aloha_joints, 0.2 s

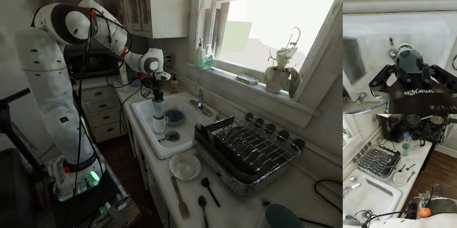R joints 1 6 9 -125 -1 130 29, 535 96 94, -2 0 -100, 30 95 -1, 56. Camera -3 -599 553, 58 60 -54, 72 -70 0
[0.014, 0.103, 0.163, -2.175, -0.017, 2.271, 0.509, 0.67]

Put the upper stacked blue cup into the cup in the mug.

[0.015, 0.188, 0.158, -2.210, -0.038, 2.403, 0.521, 1.00]
